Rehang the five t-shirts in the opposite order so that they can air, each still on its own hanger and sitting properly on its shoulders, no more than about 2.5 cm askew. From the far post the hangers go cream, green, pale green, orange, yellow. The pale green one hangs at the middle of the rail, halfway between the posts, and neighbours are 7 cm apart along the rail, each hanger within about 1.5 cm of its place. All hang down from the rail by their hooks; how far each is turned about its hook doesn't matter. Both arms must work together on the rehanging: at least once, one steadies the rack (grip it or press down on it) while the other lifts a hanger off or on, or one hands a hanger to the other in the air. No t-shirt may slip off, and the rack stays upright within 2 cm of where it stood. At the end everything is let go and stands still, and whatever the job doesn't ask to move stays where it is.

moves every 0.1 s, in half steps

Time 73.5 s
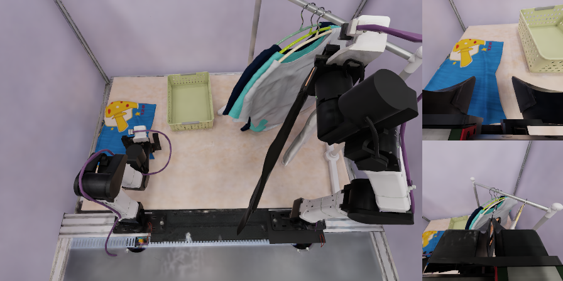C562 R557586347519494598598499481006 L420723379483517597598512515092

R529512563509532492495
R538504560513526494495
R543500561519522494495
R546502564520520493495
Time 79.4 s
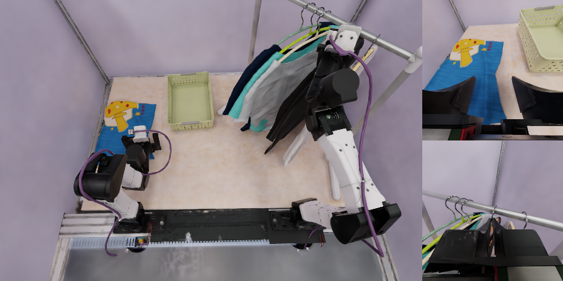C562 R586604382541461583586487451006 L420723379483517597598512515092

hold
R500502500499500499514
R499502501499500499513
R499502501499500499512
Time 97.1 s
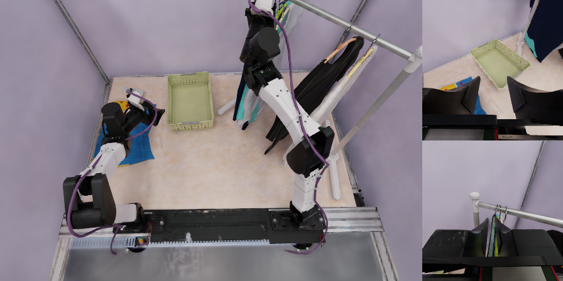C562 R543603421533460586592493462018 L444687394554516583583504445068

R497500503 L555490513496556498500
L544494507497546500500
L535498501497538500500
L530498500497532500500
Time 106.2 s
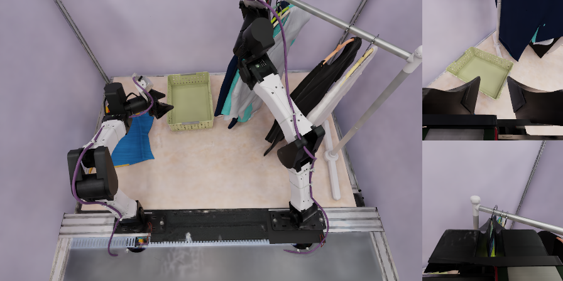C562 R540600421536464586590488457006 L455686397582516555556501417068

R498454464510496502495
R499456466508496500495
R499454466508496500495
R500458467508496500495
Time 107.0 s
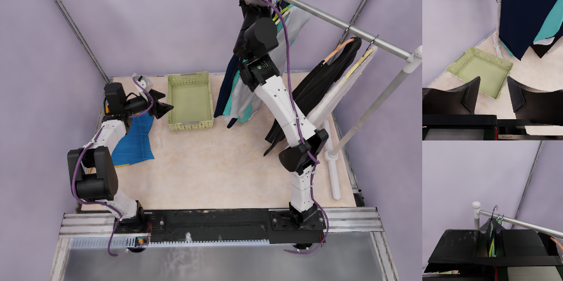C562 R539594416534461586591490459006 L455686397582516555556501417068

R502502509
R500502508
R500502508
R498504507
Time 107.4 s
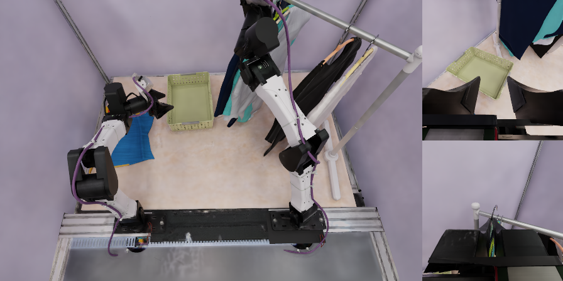C562 R540593415535460585591491459006 L455686397582516555556501417068

R497508508
R492512509
R492512509
R492514509
R494514508
R494514508
R494512508
R494512508
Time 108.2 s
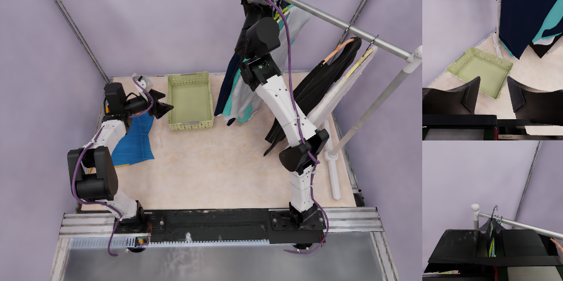C562 R540592415535460585591492459006 L455686397582516555556501417068

R494512508
R495510507
R497506503
hold
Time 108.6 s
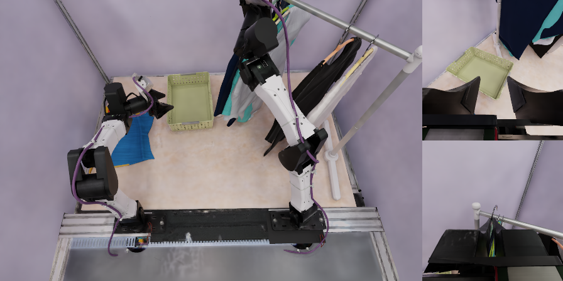C562 R539594416534460585591491459006 L455686397582516555556501417068

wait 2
R479504492499502499495
R461506484
R436510471500504497495
R420512459501506499495
R432508456501508501495
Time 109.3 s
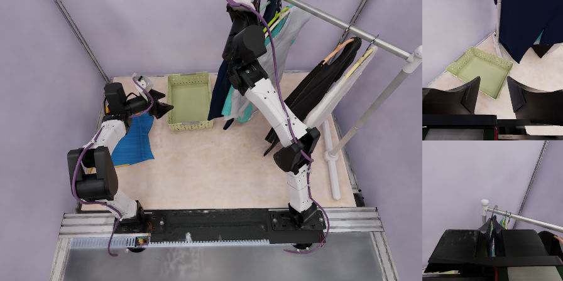C562 R528597414532460586591488460006 L455686397582516555556501417068

R444502446503510503495
R458496438501512504495
R459488427501512507495
R471486437502510509495
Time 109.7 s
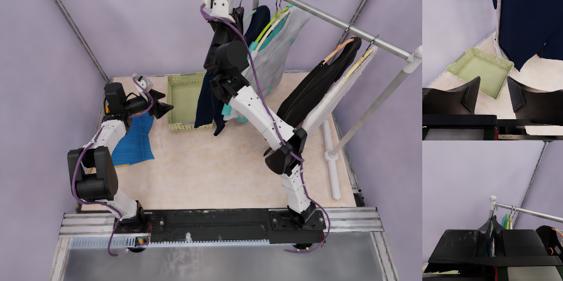C562 R518598407533459585590487459006 L455686397582516555556501417068

R470488433500506508495
R467492430497502508495
R459494418494498508495
R467494433493498507495
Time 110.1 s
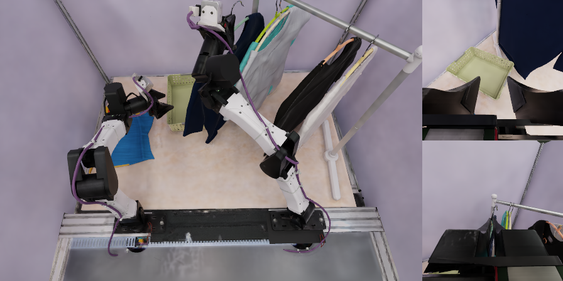C562 R511598398535461585590489458006 L455686397582516555556501417068

R467490430493494507495
R469484429492490509495
R462478416491486511495
R473476425494486511495
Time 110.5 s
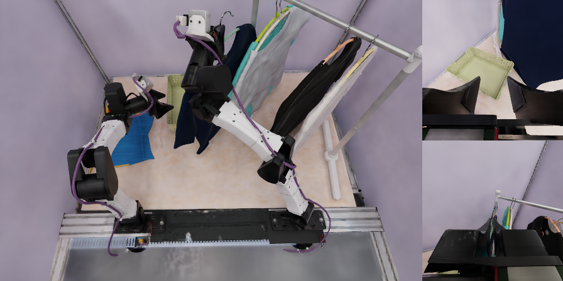C562 R503600390531466589592488463006 L455686397582516555556501417068

R473466419495482512495
R482460420494480511495
R481454413494476511495
R496456429494480508495
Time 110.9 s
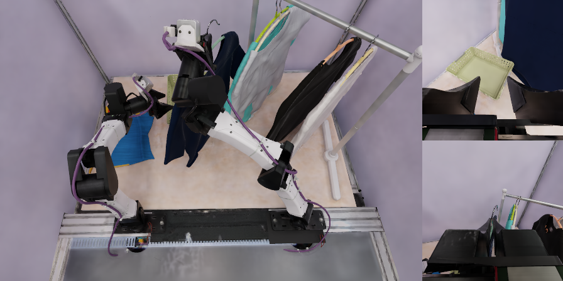C562 R496597379523468592596491473006 L455686397582516555556501417068

R492460422491478508495
R489470421488476505495
R482476414486474502495
R486482427487478501495
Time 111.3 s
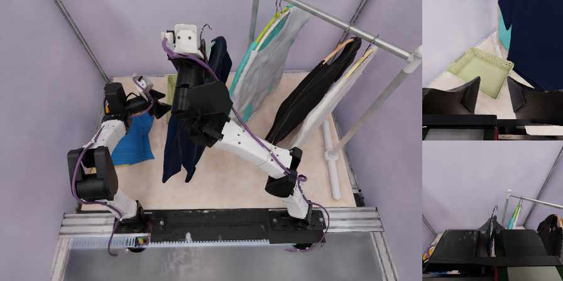C562 R492593368512471595599494486006 L455686397582516555556501417068

R494480425487478501495
R503482422486476499495
R505482410484472501495
R510482424487478501495
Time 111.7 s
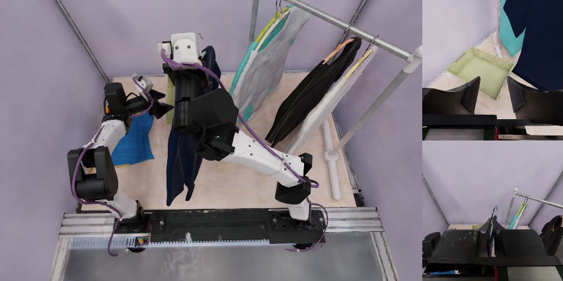C562 R489590356499476597600494499006 L455686397582516555556501417068

R519482422486478502495
R524488425486478499495
R523494412483474496495
R523496426486480496495
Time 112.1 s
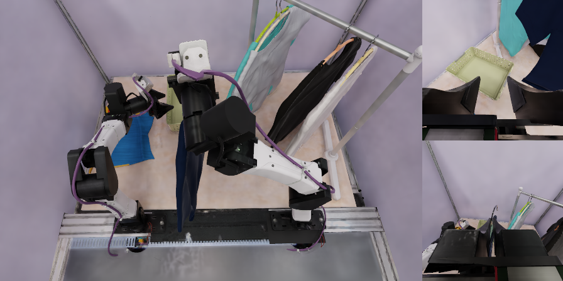C562 R490587344487480597599496513006 L455686397582516555556501417068

R533496425485478498495
R539502430486480496495
R543506419483476493495
R541504431488480495495
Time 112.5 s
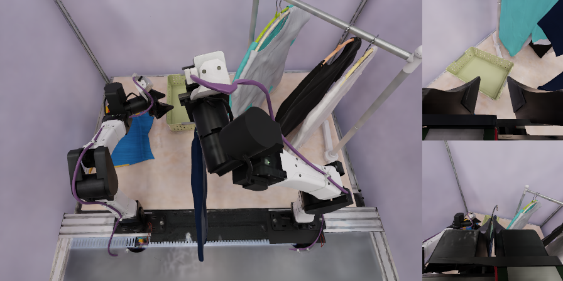C562 R493586332473484595596497527006 L455686397582516555556501417068

R549506435486480496495
R556510437486480496495
R559514425485476492495
R549516440488482492495
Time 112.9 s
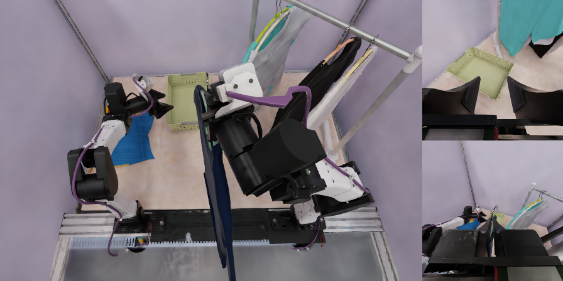C562 R499584321459488591591499541006 L455686397582516555556501417068

R557518449488482492495 L514504506500498497500
R566518454488482492495 L528506510503496495500
R578518444488478492495 L539510516505494493500
R600512453488474495495 L553520523505492490500
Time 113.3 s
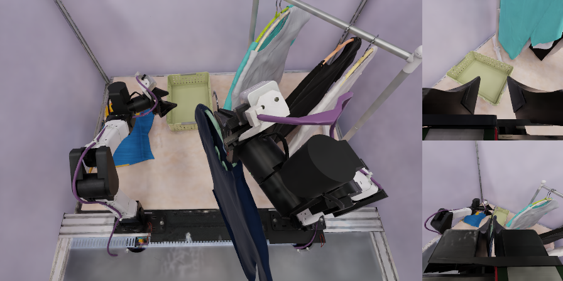C562 R504586311445493583584498555006 L460684399582513556556504417068

R617510478489478497495 L561532529502486487500
R618510500492484497495 L559534530502484487500
R606512529493502495495 L565532533504482486500
R589514549496518493495 L564524539508480485500
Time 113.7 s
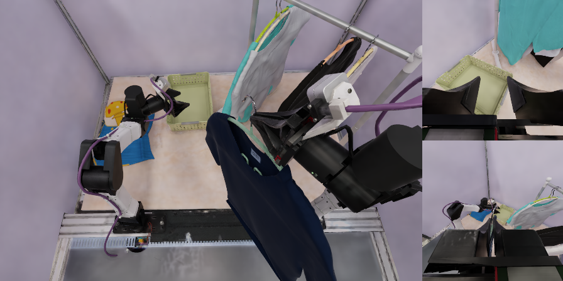C562 R520584310436495576576503565006 L472688402581508558558502418068

R569520559499530490495 L566522541508480485500
R549520561501536489495 L567524542508480485500
R535520560499540490495 L568520544509478486500
R528516558499542493495 L561512545512478487500
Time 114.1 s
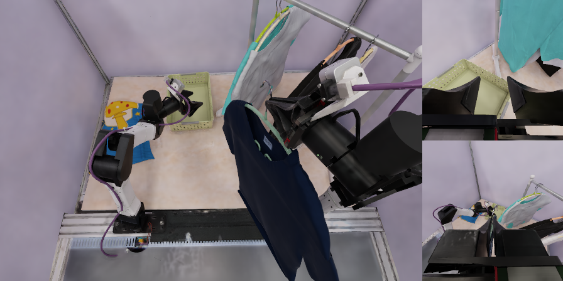C562 R527586319448496585585501552006 L484694407578504562562501422068

R518514556499542493495 L562500552514478485500
R512510556499542496495 L562488557516480485500
R508508551499540499495 L558482556516480485500
R505504554500540500495 L559486554516482485500
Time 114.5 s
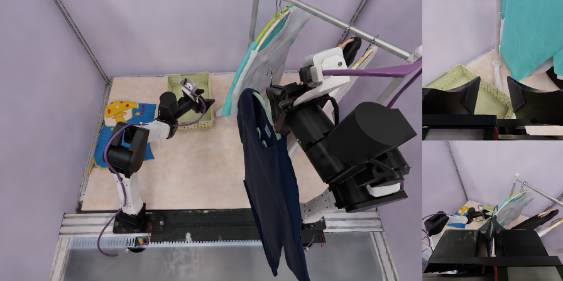C562 R528587328466497594594498534006 L496696413575498566566501425068

R505502557500540503495 L562490552515482487500
R504502555501538501495 L560490549513484488500
R498504561501538499495 L560494549511484488500
R499504565502540496495 L559494552509486489500
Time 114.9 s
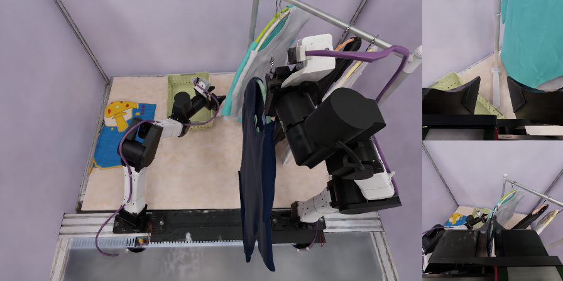C562 R529587337485496599599500515006 L508697419572493569569502428068

R502502562502536496495 L552492550509486489500
R509502567502538496495 L555498550508488491500
R516498569503538497495 L560502549505488493500
R522494564503536500495 L553502547503490495500
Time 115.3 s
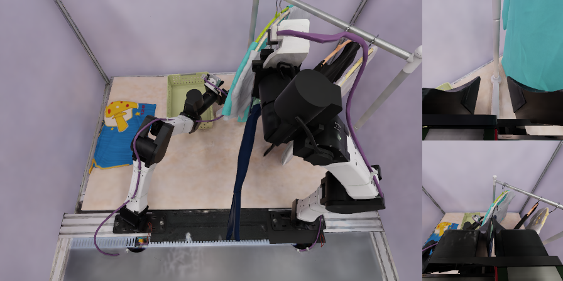C562 R529588348504495600600498496006 L518696427569487571572503430068

R526496568504536499495 L551510543500490497500
R527498572504534499495 L547516544499492499500
R534498577506536497495 L548518545497492500500
R541500579507532496495 L543522545496492501500
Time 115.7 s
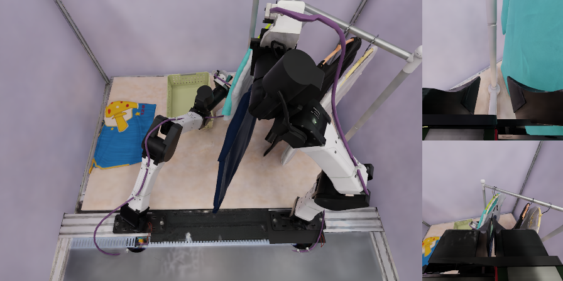C562 R534587360523492597597499477006 L528696433568484571572503431068

R541504576509526492495 L539524540494494503500
R544504576509522492495 L536522540494494503500
R532500554507516493495 L527520530496496504500
R544496544510510493495 L521522527496496504500
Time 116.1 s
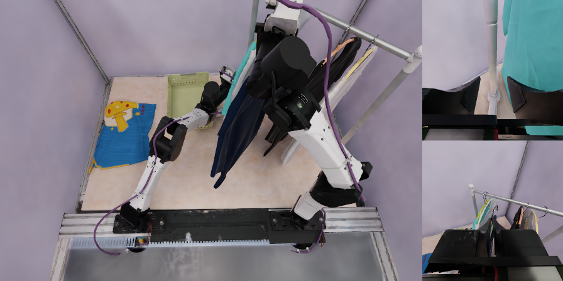C562 R541588372535487593593497465006 L534697438568484572573502432068

R552500540513508491495 L518522527496496504500
R563506543513506488495 L520518531497494503500
R564494529515506492495 L516518524497494503500
R563480508517502498495 L513522518496496504500
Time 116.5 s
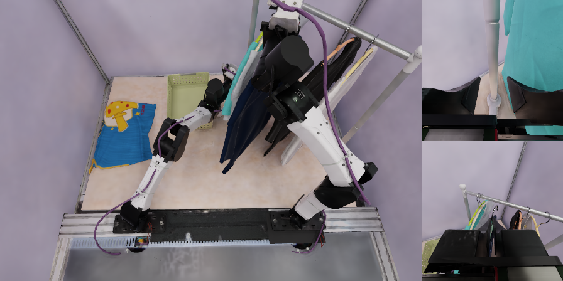C562 R548593381538482591591491460006 L537697441567484572573502432068

R557476495518498500495 L509520513496496504500
R553480493517498498495 L506514516
R550484496514500498495 L505514514
R540486497514500498495 L504514513
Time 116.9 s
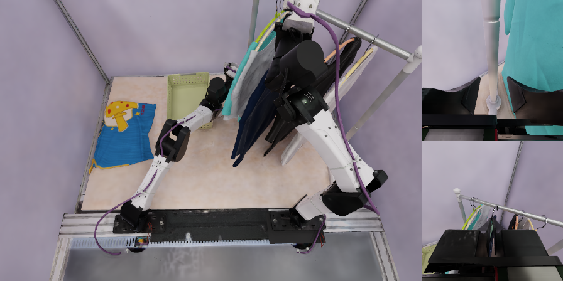C562 R555592381538476590591492460006 L538697443567485572573502432068

R529488496511500498495 L502516511
R524490494509498498495 L502516509
R527486492509500498495 L502514509
R530486489510500499495 L502512509
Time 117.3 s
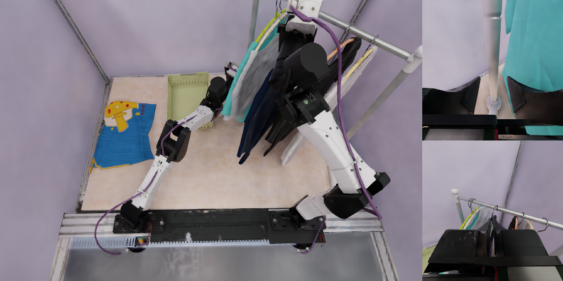C562 R557593383536473589591491460006 L539698444567486572573501432068

R532486488508502500495 L502510509
R525486486508500500495 L501510507
R518484487507500502495 L500512506
R512486487505500503495 L498512504
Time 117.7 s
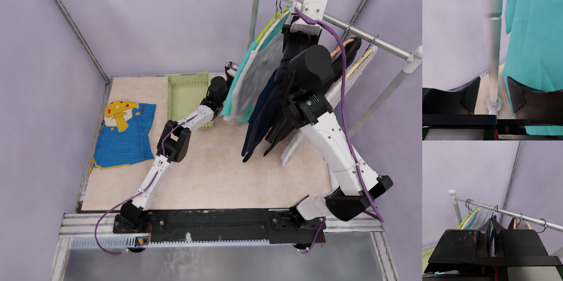C562 R560593383536471589591490460006 L539698444567486573573501432068

R512486487 L498512504
R512488487 L498510504
R512488487 L500506503
R512488487
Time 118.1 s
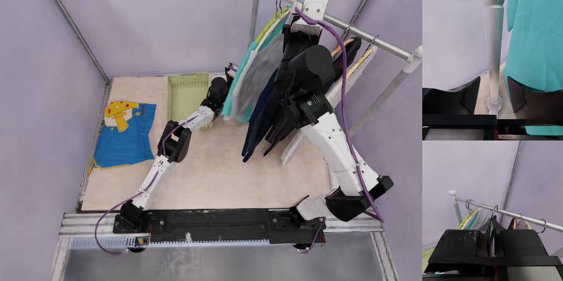C562 R560593383536471589591491460006 L539700445566487574574502433068

R511490488 L500496500
R507494493 L500494500
R504498499 L500494500
R500504503 L500496500
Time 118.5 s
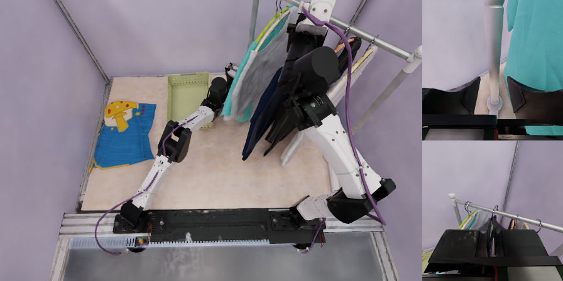C562 R561591381537469588591493460006 L539700445566487574575502433068

R498506504 L500496500
R498506504
R498506504
R498506504
R497504503
R497506503
R498504504
R498504504
R497504503
R497504503
R497504503
R497504503
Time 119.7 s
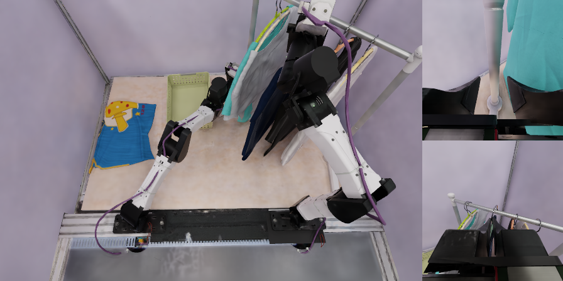C562 R562591381537470588591493459006 L539700445566487574575502433068

R497502503
hold
hold
hold
L501500499500500500460
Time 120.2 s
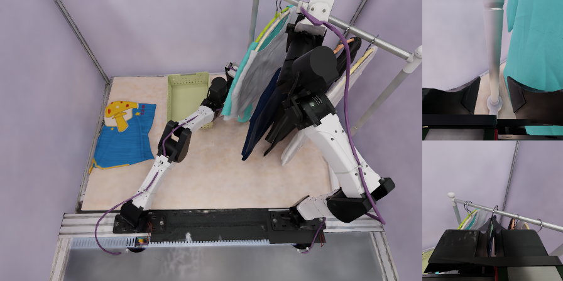C562 R561592381537470588591493459006 L539700445566487574575502433062

L500500500500500500460
L499498499500500500460
L499500499500500500471
L500500500500500500476
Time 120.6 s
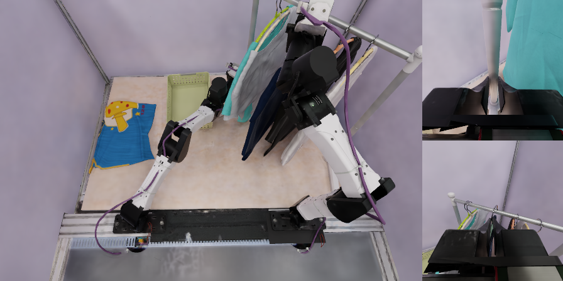C562 R561592381537470588591493459006 L539700445567487573574502433021

L500500500500500500481
L500500500500500500481
L500500500500500500481
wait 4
R511500509506502495495
R520502517512506492495
R532506533513506491495
R537506545513502491495
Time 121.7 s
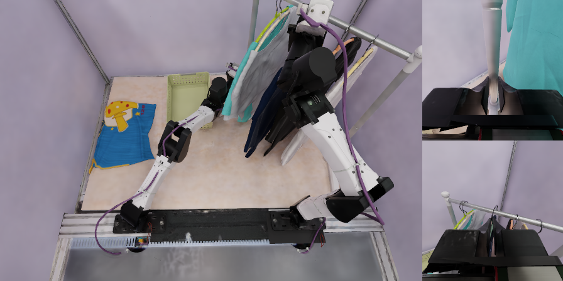C562 R565594384540468586589491455006 L539700445567487573574502433021

R534506544513498494495
R525512542512494495495
R509526537510490496495
R501530534509488498495
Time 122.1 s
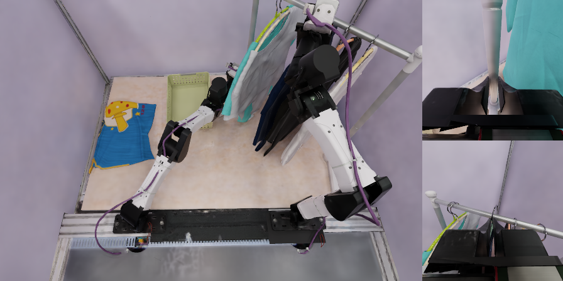C562 R571597390541465584587488453006 L539700445567487573574502433021

R494522524510490499495
R496512514511492501495
R500506508514492504495
R503506506514494504495
